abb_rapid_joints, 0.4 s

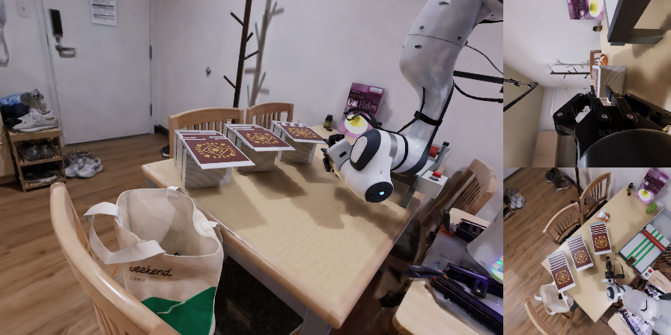R joints 10 30 8 -144 -124 92 83, 547 -49 146, 78 -63 -3, -3 1 -100, 31. Camera 152 821 439, 58 -70 -42, -71 -68 15
MoveAbsJ [9.6,29.6,8.3,-144.2,-124.2,92.2,83.3], vmax, fine, tool0;
g_MoveTo 31.4;

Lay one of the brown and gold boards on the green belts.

MoveAbsJ [10.3,32.5,7.0,-142.1,-128.7,90.6,84.3], vmax, fine, tool0;
g_MoveTo 31.2;
